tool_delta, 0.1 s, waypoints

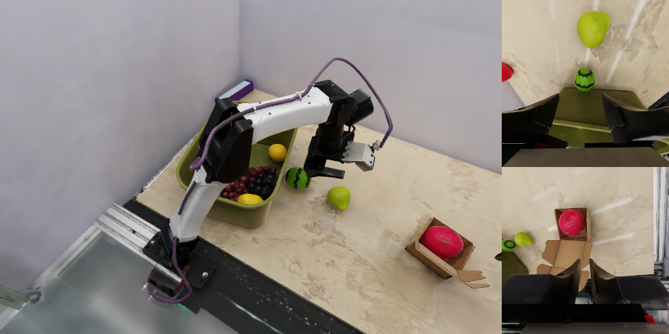R 531 548 200, 16 88 44, 65 24 -72, 21. L 189 592 495, 21 97 10, -35 17 -92, 85. Camera 741, 1 78 63, 100 -1 0

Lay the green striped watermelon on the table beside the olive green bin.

done
